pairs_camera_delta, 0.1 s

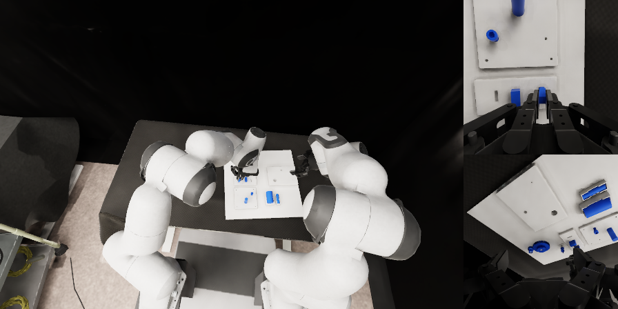R 297 50 1126, -51 18 84, -51 72 -47, 85. L 42 116 1233, -20 63 75, -98 -9 -19, 9. Camera 1156, 2 -53 -85

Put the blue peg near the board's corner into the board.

R: position x=+0 y=+0 z=+0 grip=+1 | L: position x=+2 y=+1 z=+4 rotation rx=-0.3 ry=-0.1 rz=+0.1 grip=-9
